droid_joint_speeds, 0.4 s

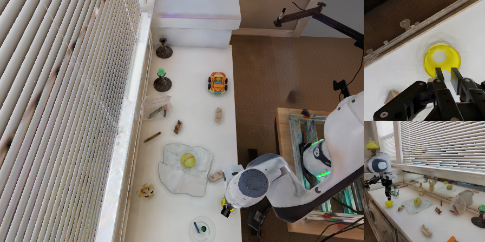R joints 23 4 5 -142 -3 145 59, 414 226 70, 0 -1 -100, 47 89 -1, 18. Camera 580 365 989, 4 -45 -89, -100 -9 0

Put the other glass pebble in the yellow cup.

[-0.01, 0.00, 0.00, 0.00, 0.00, 0.00, 0.00, 1.00]
